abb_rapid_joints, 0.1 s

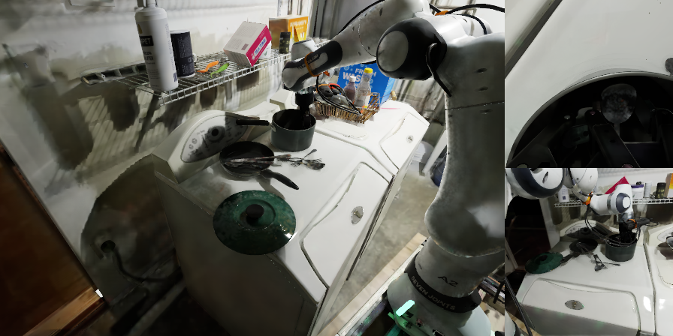R joints -15 30 -2 -91 -11 119 -63, 638 -234 67, -10 -16 -98, -79 61 -2, 35. Camera 18 532 547, 64 -49 -59, -60 -80 2
MoveAbsJ [-14.7,29.7,-2.4,-90.8,-10.5,119.1,-62.9], vmax, fine, tool0;
g_MoveTo 35.4;

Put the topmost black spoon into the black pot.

MoveAbsJ [-14.4,28.6,-2.7,-91.8,-11.2,119.2,-61.8], vmax, fine, tool0;
g_MoveTo 0.0;
